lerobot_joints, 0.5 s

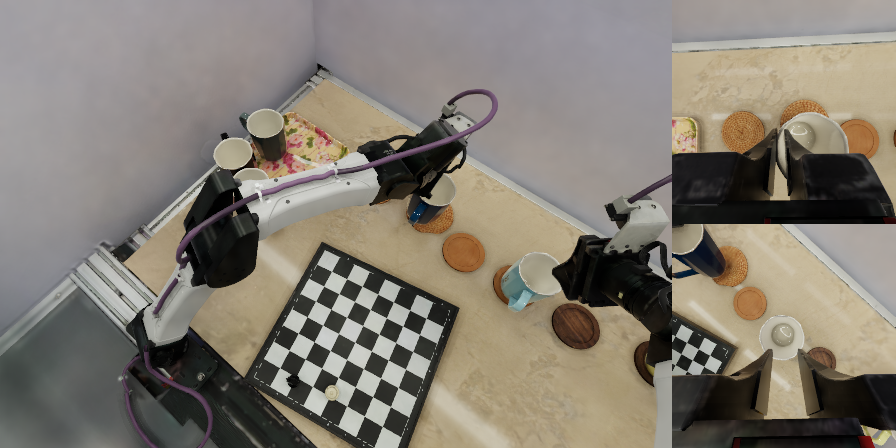R joints 7 119 114 -44 -24 -26, 519 -185 190, 53 48 -70, 67 -74 0, 34. L joints -23 132 116 -28 -19 -13, 566 112 124, 75 2 -66, -2 -100 -5, 10. Camera 142 -1 762, 32 27 -91, 62 -78 -1
{"right_j1.pos": 6.7, "right_j2.pos": 119.4, "right_j3.pos": 114.5, "right_j4.pos": -44.3, "right_j5.pos": -24.3, "right_j6.pos": -26.5, "right_grip.pos": 38, "left_j1.pos": -23.4, "left_j2.pos": 131.9, "left_j3.pos": 116.2, "left_j4.pos": -28.3, "left_j5.pos": -18.6, "left_j6.pos": -13.2, "left_grip.pos": 11}

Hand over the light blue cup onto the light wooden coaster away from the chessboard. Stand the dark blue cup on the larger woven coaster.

{"right_j1.pos": 6.7, "right_j2.pos": 119.4, "right_j3.pos": 114.5, "right_j4.pos": -44.3, "right_j5.pos": -24.3, "right_j6.pos": -26.5, "right_grip.pos": 39, "left_j1.pos": -24.3, "left_j2.pos": 131.3, "left_j3.pos": 117.1, "left_j4.pos": -25.7, "left_j5.pos": -19.7, "left_j6.pos": -14.8, "left_grip.pos": 0}
